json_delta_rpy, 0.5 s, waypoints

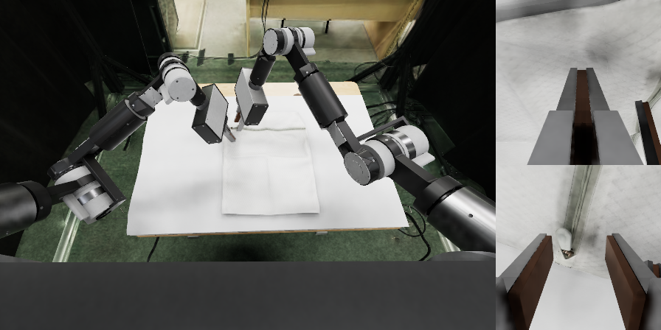R 636 22 46, -2 29 -96, -97 -23 -5, 29. L 585 43 36, -1 -42 -91, 99 -11 4, 0. Base. Head 0 60. Camera 136 0 650, 50 -1 -87, 0 -100 1

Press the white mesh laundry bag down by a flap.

{"right": {"position": {"x": 4.0, "y": 4.0, "z": 0.0}, "rotation": {"roll": 0.4, "pitch": 0.8, "yaw": -2.9}, "grip": 0.39}, "left": {"position": {"x": 0.0, "y": -2.0, "z": -2.0}, "rotation": {"roll": 0.1, "pitch": 0.8, "yaw": 1.2}}, "base": {"forward": -0.5, "left": -1.0, "turn_left": 0.0}, "head": {"pan": 0.0, "tilt": -0.1}}
